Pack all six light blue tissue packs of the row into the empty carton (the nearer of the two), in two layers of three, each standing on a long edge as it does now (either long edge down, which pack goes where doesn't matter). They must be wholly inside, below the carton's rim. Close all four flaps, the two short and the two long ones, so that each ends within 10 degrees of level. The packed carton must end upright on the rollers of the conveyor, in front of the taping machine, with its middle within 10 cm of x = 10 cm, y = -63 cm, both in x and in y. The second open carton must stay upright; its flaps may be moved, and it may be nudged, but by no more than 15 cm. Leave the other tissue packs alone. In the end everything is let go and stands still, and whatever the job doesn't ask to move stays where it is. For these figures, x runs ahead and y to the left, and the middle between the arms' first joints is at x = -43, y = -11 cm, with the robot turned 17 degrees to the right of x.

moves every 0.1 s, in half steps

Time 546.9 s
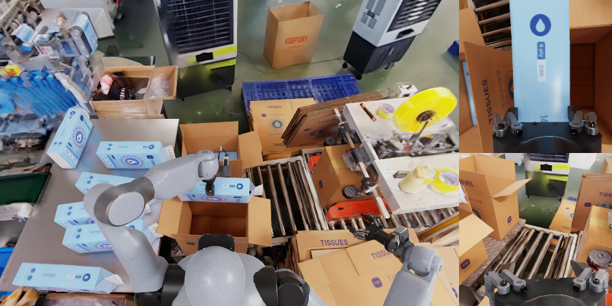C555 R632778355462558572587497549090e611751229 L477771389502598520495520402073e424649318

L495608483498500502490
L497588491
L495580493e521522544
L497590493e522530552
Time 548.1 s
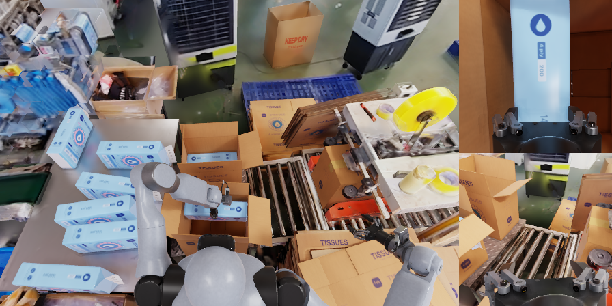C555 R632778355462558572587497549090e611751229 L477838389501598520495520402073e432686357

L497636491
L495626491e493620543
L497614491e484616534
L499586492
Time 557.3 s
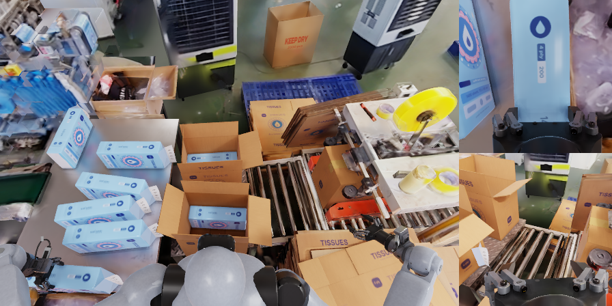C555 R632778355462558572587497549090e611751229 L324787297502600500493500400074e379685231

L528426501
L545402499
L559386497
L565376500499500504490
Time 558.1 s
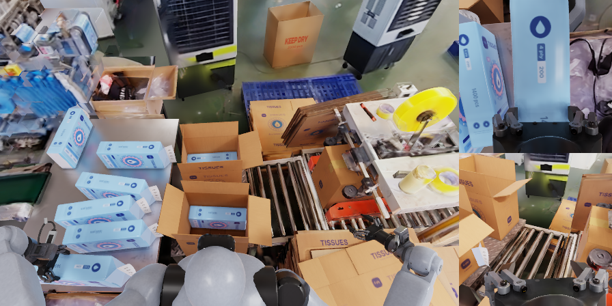C555 R632778355462558572587497549090e611751229 L352748300501600499494499400073e409660232

L613442541
L620466550496502501490
L619480554495500503490e538484506
L620496558e519492505
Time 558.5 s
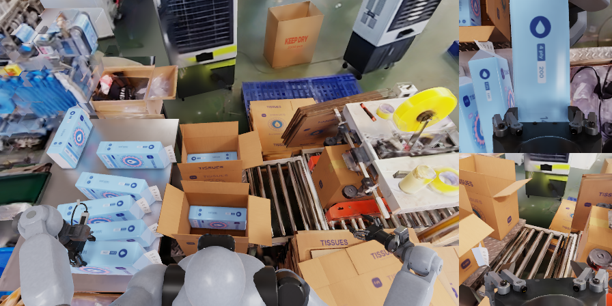C555 R632778355462558572587497549090e611751229 L377742310501600497495497400073e421653235

L622500562498504502490
L620502560496504501490
L620504560495502503490e510478536
L618506560495502503490e492484535
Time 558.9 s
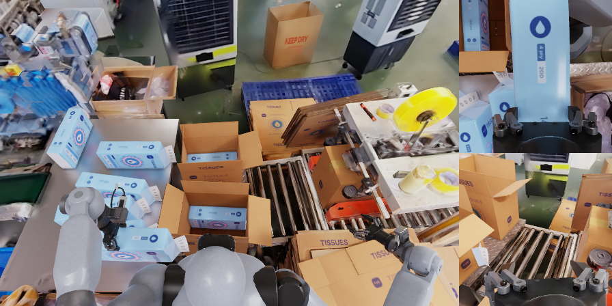C555 R632778355462558572587497549090e611751229 L402743323501600495496495400073e425649241

L622506562
L620506562498504502490
L618504562495502503490e483476570
L618504562495502503490e465478579
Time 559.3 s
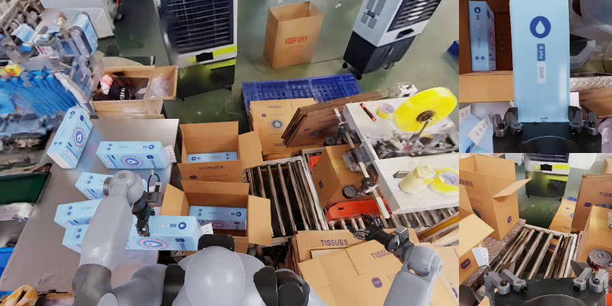C555 R632778355462558572587497549090e611751229 L426744335500600493496493400073e426644253

L627502567
L623502567498504502490
L619502566e501482608
L619504566e485490615
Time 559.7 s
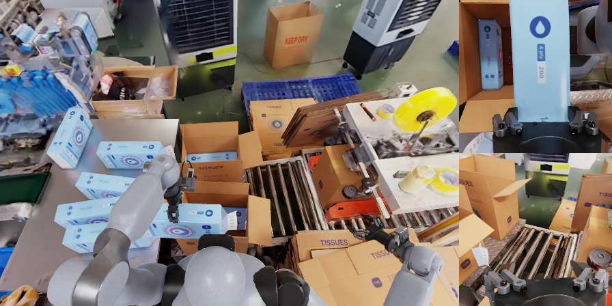C555 R632778355462558572587497549090e611751229 L450746348499600491496491401073e427640272

L629502566498504498490
L618502560
L604502557e518506604
L574498540e486512585
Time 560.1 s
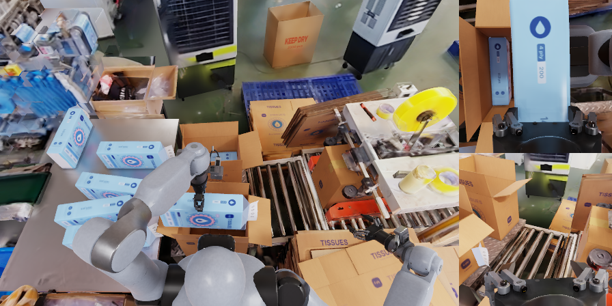C555 R632778355462558572587497549090e611751229 L471747359499599490495490401073e431640291

L557496525499502496490
L528496513
L511496506e498502512
L504496501
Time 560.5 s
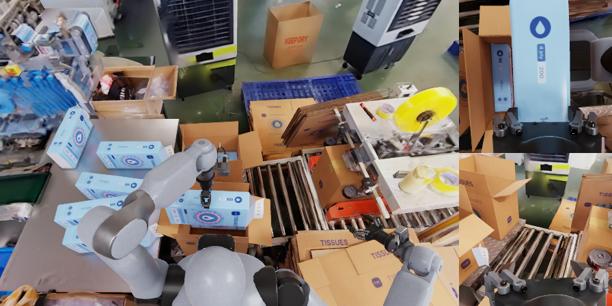C555 R632778355462558572587497549090e611751229 L476747361499599489494489401073e431641297

L504494501
L504494501
L506496501
L504496501
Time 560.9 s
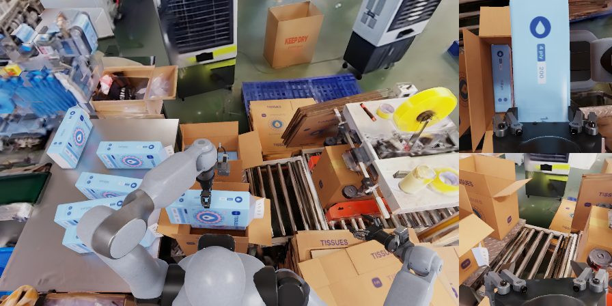C555 R632778355462558572587497549090e611751229 L476747361500599489494489401073e430641298

hold
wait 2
L502512500498500500490
L502526500
L500562502494500501490
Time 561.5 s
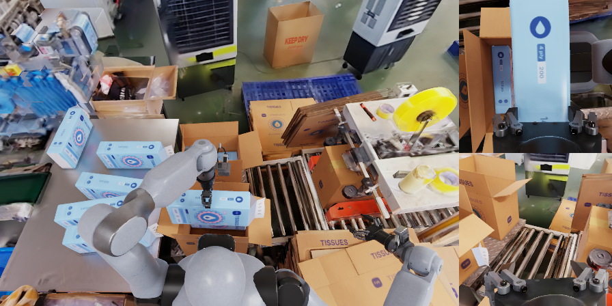C555 R632778355462558572587497549090e611751229 L477750362500599489494489401073e430642301

L498590498488502500490e483524578
L497618493488502502490e480534598
L500630490490500500490
L499616484490502500490
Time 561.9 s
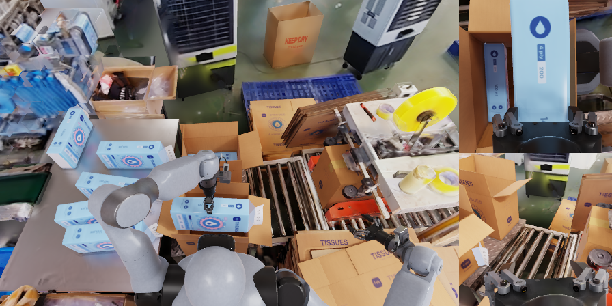C555 R632778355462558572587497549090e611751229 L477772362500599484494484402073e428647316

L497600483492502501490
L498584489
L496578487e495534556
L496586487e492542562
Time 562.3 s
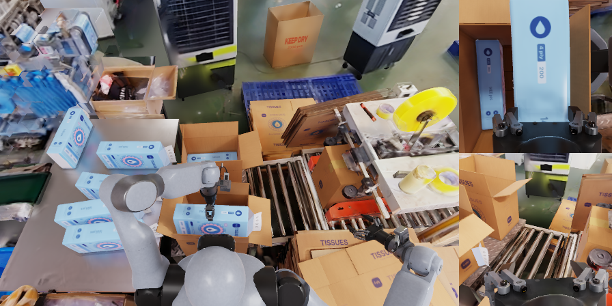C555 R632778355462558572587497549090e611751229 L476789362500598483494483402073e429654328

L498596486
L499614482
L499628484
L495634481e506590590
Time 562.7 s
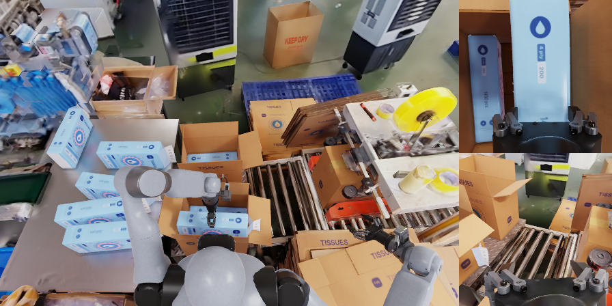C555 R632778355462558572587497549090e611751229 L476812361500598483494483402073e430666342

L497634481e500600587
L501634484
L501634484
L497634483
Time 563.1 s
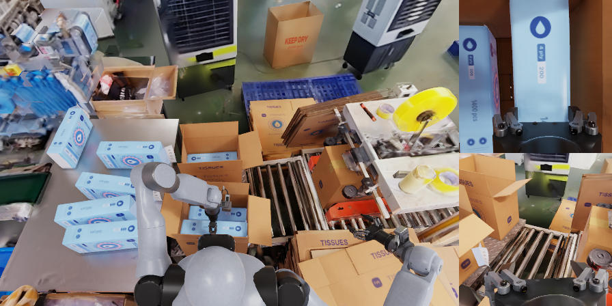C555 R632778355462558572587497549090e611751229 L477838360500598482494482402073e432686357

L497632483e497626556
L498622486e489624545
L503610484
L506580489
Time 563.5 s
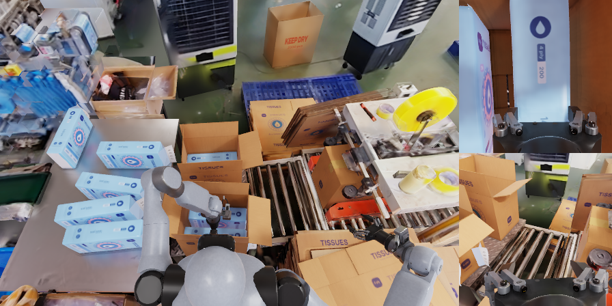C555 R632778355462558572587497549090e611751229 L476861359500598481494482402073e432707365

L502558490
L499540492e489548506
L500532490e483544505
L504518490
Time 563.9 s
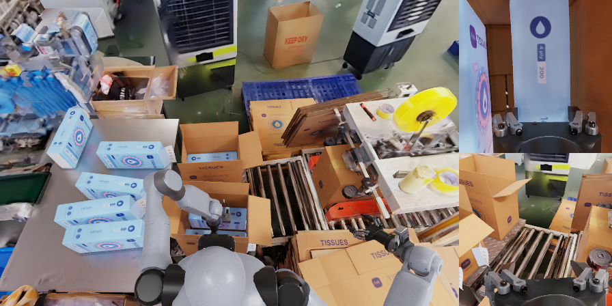C555 R632778355462558572587497549090e611751229 L476869358500598481494481402073e431715367

L505506493
L503500494
L503500492
L503500492
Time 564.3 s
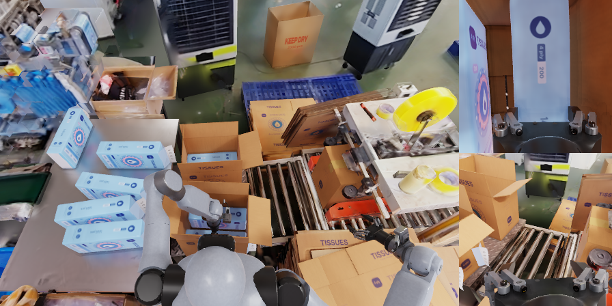C555 R632778355462558572587497549090e611751229 L476869358500598481494481402073e431716367

L501500492
L501500494
hold
hold
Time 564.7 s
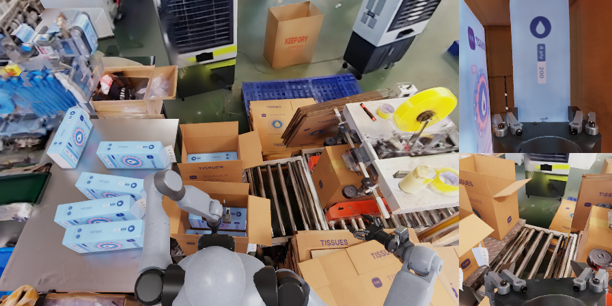C555 R632778355462558572587497549090e611751229 L476869358500598481494481402073e431716367

L500500498498500500517
L500500498498500500517
L500484502500500500515
L500472510502500500505
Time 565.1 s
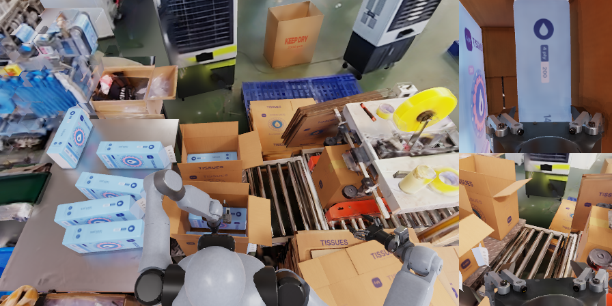C555 R632778355462558572587497549090e611751229 L476867357500598480493480402088e431714366

L499438520
L498414526504498501500
L502388537514498500500
L502376539520500499500
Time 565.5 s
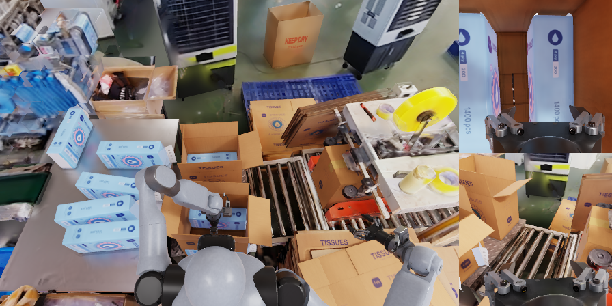C555 R632778355462558572587497549090e611751229 L477849362500599486494486401088e427699362

L500366538520500499500
L494366538520500499500
L476368533516500499500e482376424
L461370528510498500500e486376411
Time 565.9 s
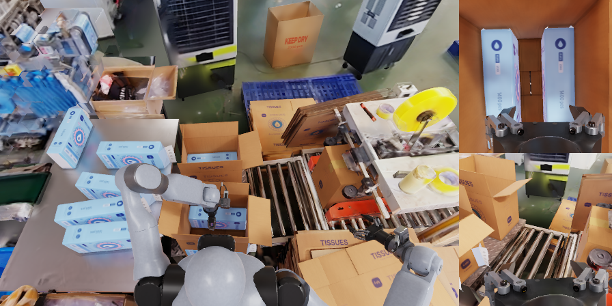C555 R632778355462558572587497549090e611751229 L475822368501600497494498400088e421677350

L439374527506498503500
L435378524
L430380521504496501500e467418393
L428382521504494499500e477424389
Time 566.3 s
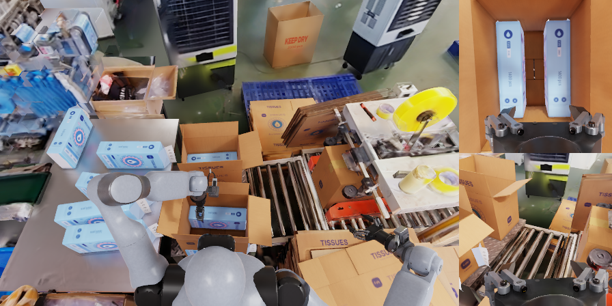C555 R632778355462558572587497549090e611751229 L462798371500600499495499400088e414659330

L411390514
L400400506
L390420492502494500500
L381434485500492500500e452482397
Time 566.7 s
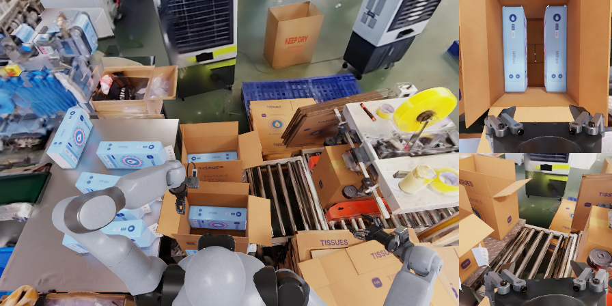C555 R632778355462558572587497549090e611751229 L442780371500600499497499400088e404651308

L373454473500492500500e447494400
L367466468502492500500
L371482459500492498500
L371490457500494500500
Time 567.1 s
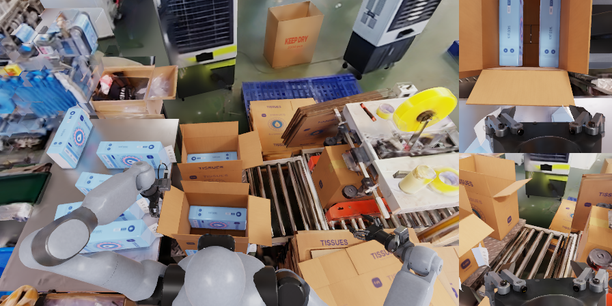C555 R632778355462558572587497549090e611751229 L416774364500600500500500400088e393652289

L370494455500494500500
L370496453500492498500e451532417
L370496455500490498500e456534422
L369496457500492498500
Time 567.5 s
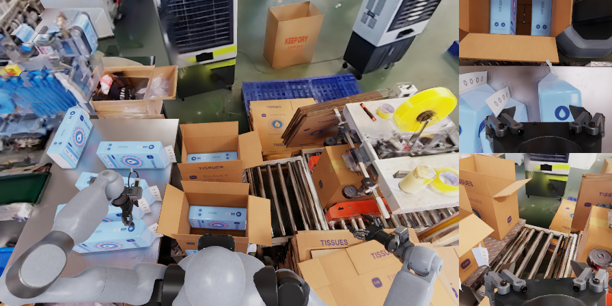C555 R632778355462558572587497549090e611751229 L390773355500600500503500400088e385657274

L367496456500492500500
L366496454500492500500
L377496458500492500500
L386496463500492500500
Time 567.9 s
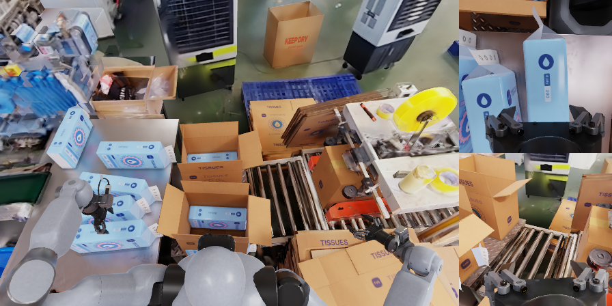C555 R632778355462558572587497549090e611751229 L366772346500600499506499400088e382661265

L419498473
L446498483
L475500492
L488500496
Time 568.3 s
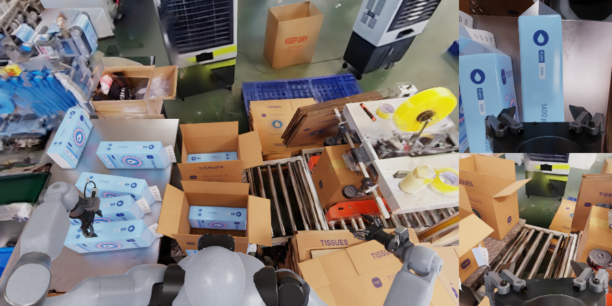C555 R632778355462558572587497549090e611751229 L357772344500600500508500400088e381662263

L496500497
L494500497
L494500497
L496500497
hold
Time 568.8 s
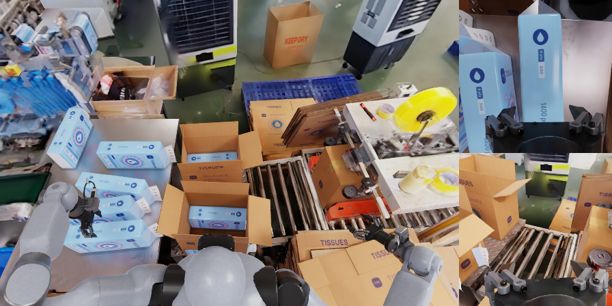C555 R632778355462558572587497549090e611751229 L357772343500600499508499400088e381663263

hold
L498512498
L498524498
L503544496500498498500
L503558494
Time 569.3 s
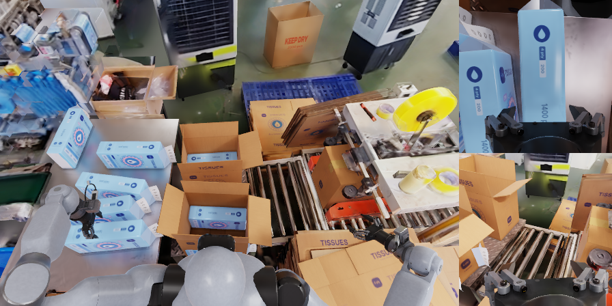C555 R632778355462558572587497549090e611751229 L356778343500600501508501400088e380664264

L504558490
L505548493
L503536496
L503532496
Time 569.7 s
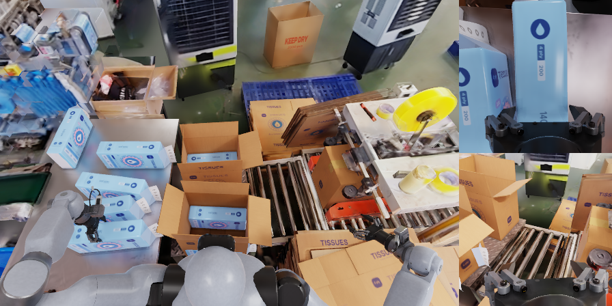C555 R632778355462558572587497549090e611751229 L356786343500600500508500400088e377666266

L502518498500500500460
L502508498498500500460
L500502498500498500460
L500502498500498500460
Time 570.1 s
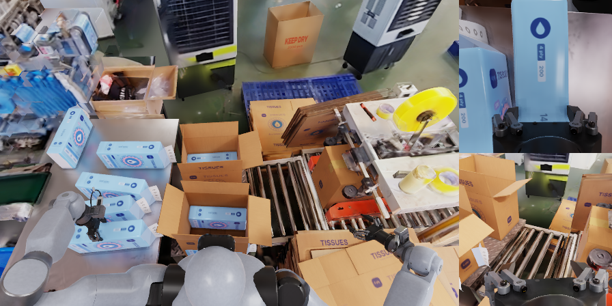C555 R632778355462558572587497549090e611751229 L357788343500600500508500400074e376667266

L500502498500498500460
L500502498498500502460
hold
hold
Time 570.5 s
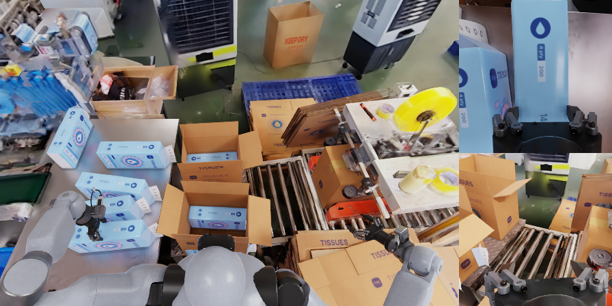C555 R632778355462558572587497549090e611751229 L357788343500600500509500400073e376667266

hold
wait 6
L500492498
L500480498
L510454500
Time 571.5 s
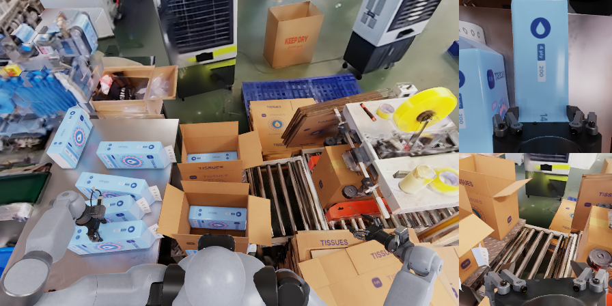C555 R632778355462558572587497549090e611751229 L357786341501600498509498400073e377666266

L515430508
L522400512
L531382511
L536372516
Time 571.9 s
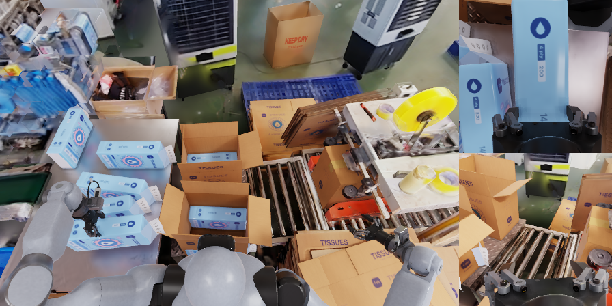C555 R632778355462558572587497549090e611751229 L363770341501600497509497400073e384661262

L540372517506502503490
L559384522504504503490e578448494
L574396528504504503490e588442508
L594424530501504504490
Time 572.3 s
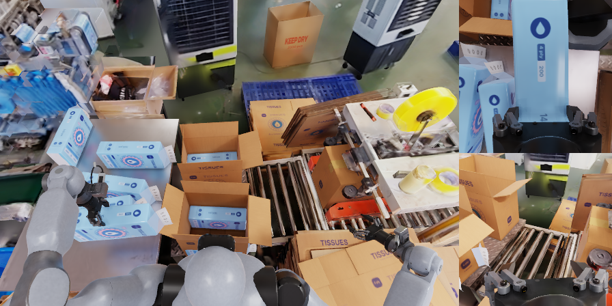C555 R632778355462558572587497549090e611751229 L377746346501600499507499400073e399651260

L606446531502504502490
L620470534500506502490
L622486536500506502490e566468531
L624500536500508502490e561470534
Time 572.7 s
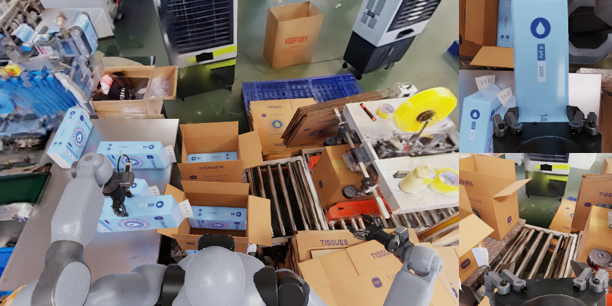C555 R632778355462558572587497549090e611751229 L402740352501600500505500400073e410645264

L620506534499506504490
L624508534500506502490
L624508536500506502490e517490545
L624510536500506502490e504494551
